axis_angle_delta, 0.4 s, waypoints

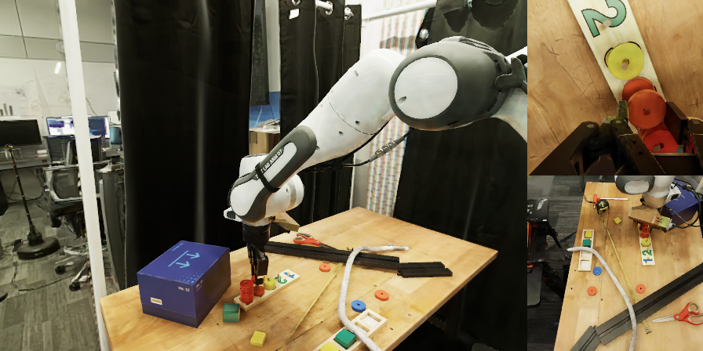R 677 -4 65, 0 0 -100, -89 46 1, 36. Camera 143 480 537, 70 -67 -24, -70 -71 -2

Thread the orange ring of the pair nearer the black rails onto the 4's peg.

position: 0.1 -0.1 -0.3; gripper: 2.5
